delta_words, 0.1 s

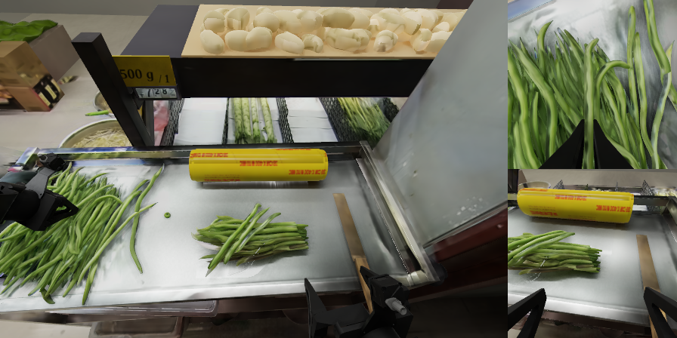R 150 395 77, -17 48 86, 98 0 20, 99. L -402 459 231, 15 92 37, 93 0 -36, 9. Camera 523, 2 79 62, 100 -3 0

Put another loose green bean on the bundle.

R right 0 tipaway 0 open 1 L left 1 up 14 away 2 tipaway 1 close 5
